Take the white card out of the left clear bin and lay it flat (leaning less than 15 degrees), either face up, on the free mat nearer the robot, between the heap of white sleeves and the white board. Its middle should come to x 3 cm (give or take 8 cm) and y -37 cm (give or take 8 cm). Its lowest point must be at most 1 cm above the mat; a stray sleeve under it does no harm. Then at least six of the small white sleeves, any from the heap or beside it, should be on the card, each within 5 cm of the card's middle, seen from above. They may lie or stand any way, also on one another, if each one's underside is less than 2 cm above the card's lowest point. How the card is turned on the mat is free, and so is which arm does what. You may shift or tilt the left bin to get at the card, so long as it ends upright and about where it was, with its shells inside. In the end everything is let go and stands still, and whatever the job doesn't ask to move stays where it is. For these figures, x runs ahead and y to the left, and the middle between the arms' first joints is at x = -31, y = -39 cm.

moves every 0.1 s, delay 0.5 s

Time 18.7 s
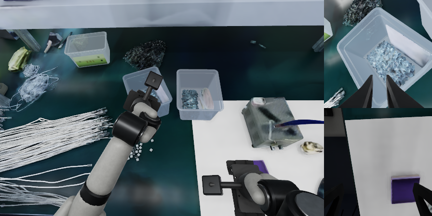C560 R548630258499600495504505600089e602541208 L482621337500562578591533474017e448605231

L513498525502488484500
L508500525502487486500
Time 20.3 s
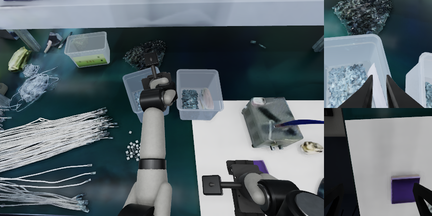C560 R548630258499600495504505600089e602541208 L492627361497559580598486514017e487593240

L497500501
L498500501
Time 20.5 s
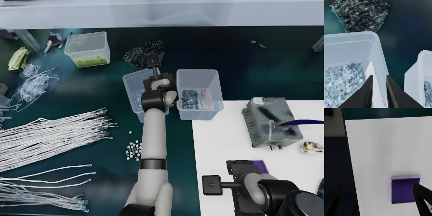C560 R548630258499600495504505600089e602541208 L493628361497560580598485514017e487593240

L497499501
hold
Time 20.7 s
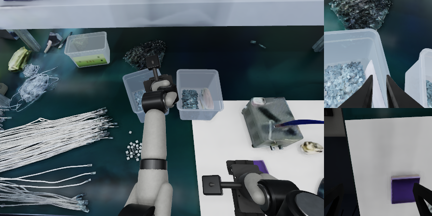C560 R548630258499600495504505600089e602541208 L493629361498560580598485514017e487593240

hold
hold
hold
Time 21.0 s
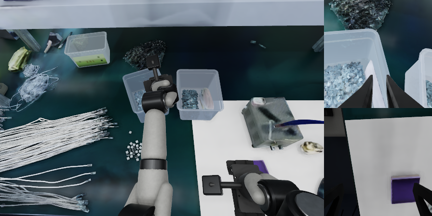C560 R548630258499600495504505600089e602541208 L493629361497560580598485514017e487593240

hold
L501507499500499500500
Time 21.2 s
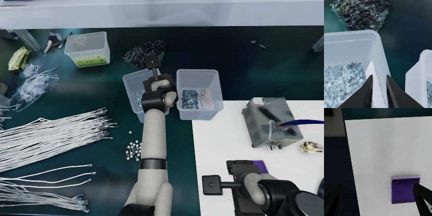C560 R548630258499600495504505600089e602541208 L493629361497560580598485514017e487593240

L502513499500498500500
L502517499
L502516499
L500513500
L500513500
L501514499
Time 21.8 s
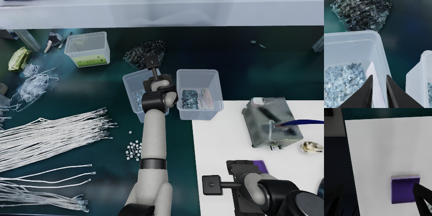C560 R548630258499600495504505600089e602541208 L493630361497559581598485515017e487593240

L502513499
L501511496498498501500
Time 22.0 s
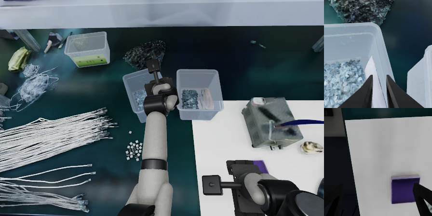C560 R548630258499600495504505600089e602541208 L493634361497560580598485515017e487593241

L498509494497495503500
L497505494497496503500
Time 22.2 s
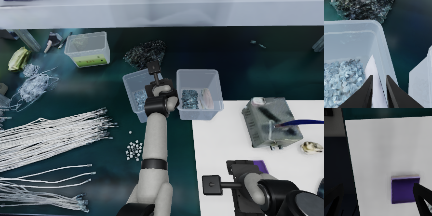C560 R548630258499600495504505600089e602541208 L493636361496559581598485516017e487592241

L500500496498498502500
L498496497499498502492
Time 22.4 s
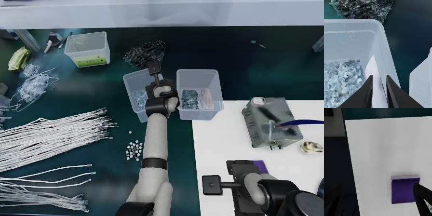C560 R548630258499600495504505600089e602541208 L493637362496558581598485516017e487591242

L497494498499498502492
L499496498500499502488
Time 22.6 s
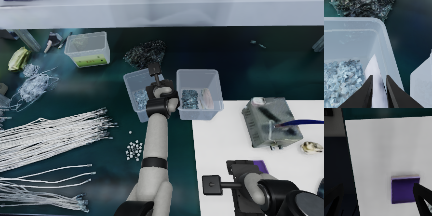C560 R548630258499600495504505600089e602541208 L492638362493559581597487518017e486591242

L501497499500500501493
L501498500
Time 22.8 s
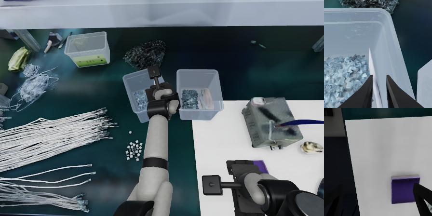C560 R548630258499600495504505600089e602541208 L492641360490561579597489521017e487591242

hold
hold
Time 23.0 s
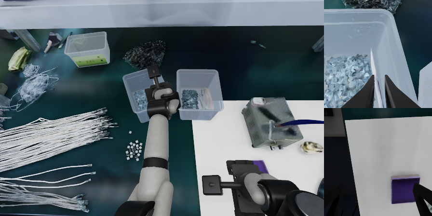C560 R548630258499600495504505600089e602541208 L491640360488561578597490522011e487591242

L500485499
L499473498
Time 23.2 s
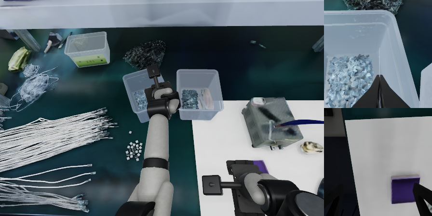C560 R548630258499600495504505600089e602541208 L490640360487561578597491523001e487591242

L500456499503499501500
L500449497503500501500e514501493
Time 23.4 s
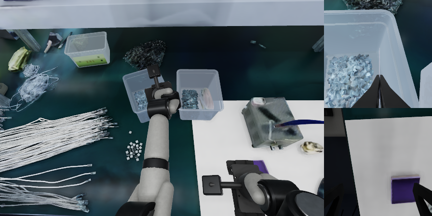C560 R548630258499600495504505600089e602541208 L490640359487561578597491523001e487591241

L501447495503500500500
L501449494503500500500
L502458495
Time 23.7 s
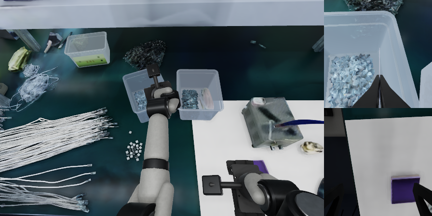C560 R548630258499600495504505600089e602541208 L490637359487562578597492523001e488592241

L500466496502500501500
L499481498
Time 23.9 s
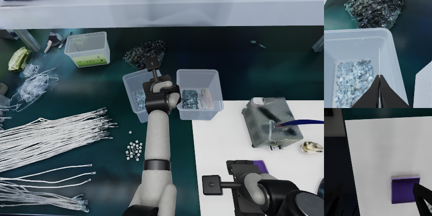C560 R548630258499600495504505600089e602541208 L489627359486560579597493523001e490592240

L500492499
hold
